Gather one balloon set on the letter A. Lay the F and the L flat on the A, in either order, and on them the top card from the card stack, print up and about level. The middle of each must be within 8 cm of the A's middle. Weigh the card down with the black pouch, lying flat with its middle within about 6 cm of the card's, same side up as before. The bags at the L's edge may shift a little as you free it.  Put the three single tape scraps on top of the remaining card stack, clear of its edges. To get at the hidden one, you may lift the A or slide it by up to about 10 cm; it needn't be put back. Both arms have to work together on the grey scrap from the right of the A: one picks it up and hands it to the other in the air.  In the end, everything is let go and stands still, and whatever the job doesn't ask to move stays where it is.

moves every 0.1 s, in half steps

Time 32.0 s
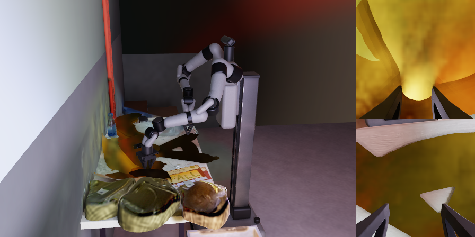C520 R516689697499600501502501400054e511610783 L461706617497600503581500559030e545626636

L522486507497530500490
L524506524497536497490
L519504534500538497490
L514498533501538499490
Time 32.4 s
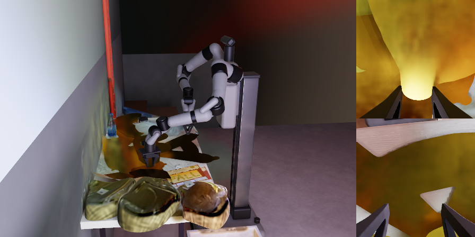C520 R516689697499600501502501400054e511610783 L464706621498600503593501537030e550624631

L516496524500536500490
L518498526500536500490
L518502529499536499490
L515500529499536499490
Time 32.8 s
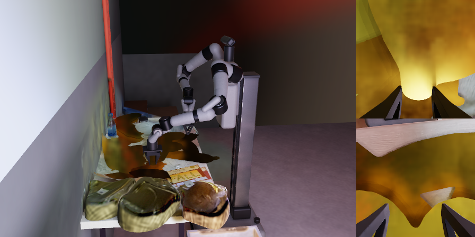C520 R516689697499600501502501400054e511610783 L468706627500600504599500512030e553622629

L513498529499538501490
L513496526499538501490
L513498526499536501490
L510504523497534500490
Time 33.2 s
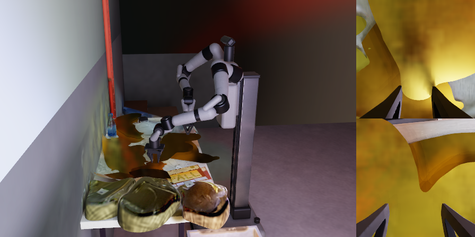C520 R516689697499600501502501400054e511610783 L471707633501600503599499486030e554621628

L507504520499532501490
L504504513499518501490
L501506504497506500490
L499510501
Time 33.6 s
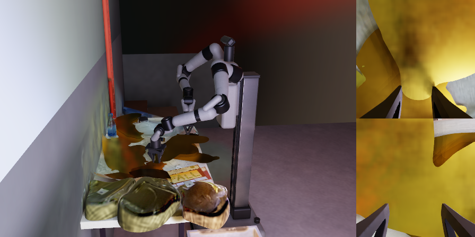C520 R516689697499600501502501400054e511610783 L472708635502600502597499475030e554621628

L500512500
L498512504497502500490
L498512504
L500514506
